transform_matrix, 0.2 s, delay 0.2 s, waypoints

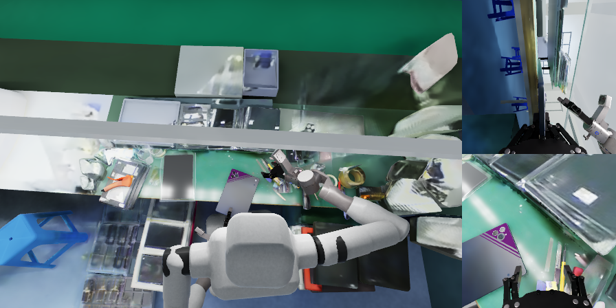R 367 -144 100, 46 50 -73, 64 -76 -12, 69. L 192 61 4, 94 -34 1, -1 -1 100, 7. Camera 59 50 1258, 33 -1 -95, -8 -100 -2
right matrix: 0.619 0.635 0.462 0.367 0.413 -0.763 0.497 -0.144 0.668 -0.117 -0.735 0.100; gripper: 0.069
left matrix: 0.339 -0.009 0.941 0.192 0.941 -0.005 -0.339 0.061 0.008 1.000 0.006 0.004; gripper: 0.007

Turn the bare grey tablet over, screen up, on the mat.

right matrix: 0.574 0.683 0.453 0.369 0.462 -0.726 0.510 -0.150 0.677 -0.083 -0.732 0.105; gripper: 0.070
left matrix: 0.338 -0.009 0.941 0.192 0.941 -0.003 -0.338 0.061 0.006 1.000 0.008 0.004; gripper: 0.000
